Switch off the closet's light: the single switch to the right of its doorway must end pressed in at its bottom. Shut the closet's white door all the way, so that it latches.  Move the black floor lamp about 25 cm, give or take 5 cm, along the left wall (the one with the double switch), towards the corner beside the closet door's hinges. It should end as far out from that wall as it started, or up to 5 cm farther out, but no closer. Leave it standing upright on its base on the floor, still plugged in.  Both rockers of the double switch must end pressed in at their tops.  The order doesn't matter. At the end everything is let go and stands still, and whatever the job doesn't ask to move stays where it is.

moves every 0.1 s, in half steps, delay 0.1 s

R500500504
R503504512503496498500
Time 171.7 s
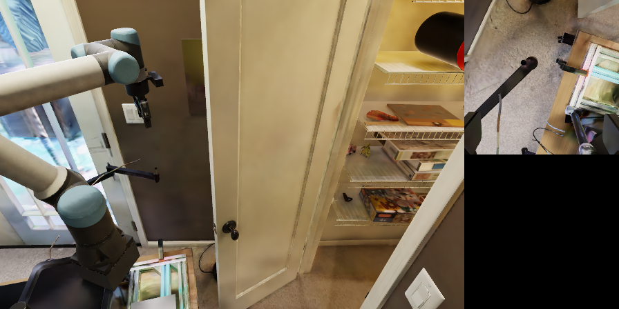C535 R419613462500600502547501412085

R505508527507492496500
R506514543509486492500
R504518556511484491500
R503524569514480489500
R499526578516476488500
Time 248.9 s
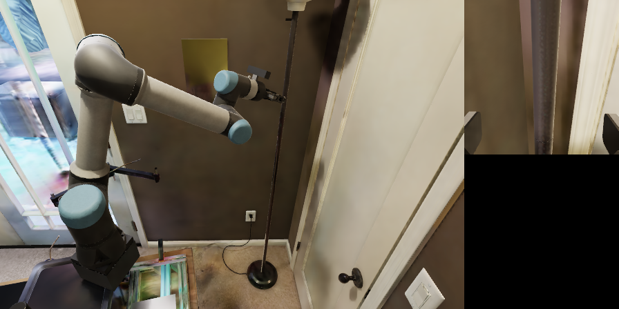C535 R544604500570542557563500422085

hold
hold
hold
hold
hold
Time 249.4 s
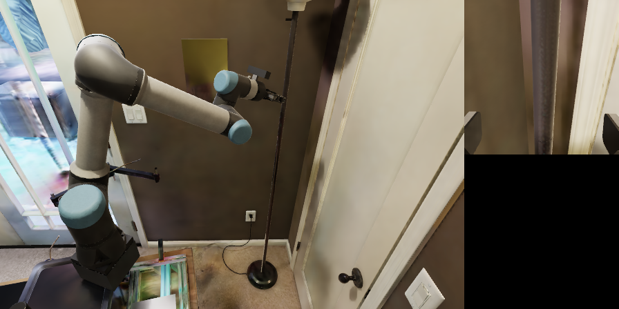C535 R544604500570542557563500422085

hold
hold
hold
hold
hold
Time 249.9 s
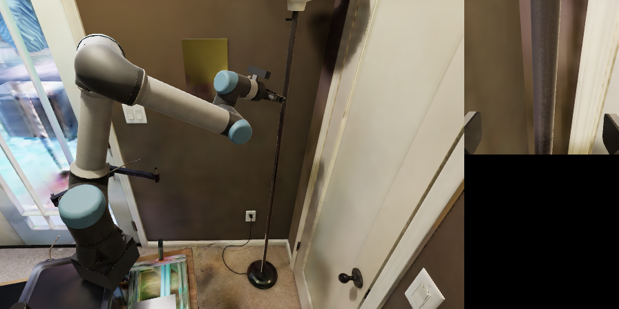C535 R544604500570542557563500422085

done
